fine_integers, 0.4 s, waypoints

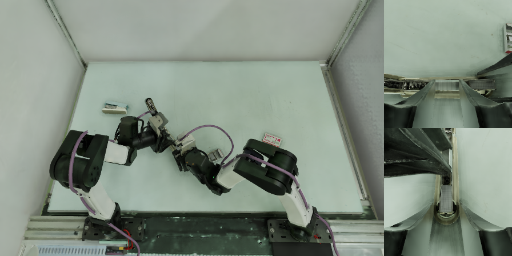R 280 93 19, 75 56 -36, 60 -80 1, 38. L 332 136 48, 51 -77 -38, -81 -58 8, 33. Camera -180 13 973, 51 3 -86, 2 -100 -3
28033,9313,1906,-22095,-7427,-15283,3824,33177,13567,4777,20003,-9674,12844,3334

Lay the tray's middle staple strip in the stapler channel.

27988,9283,1902,-22136,-7412,-15314,3199,33197,13824,4207,21770,-10627,10745,2681
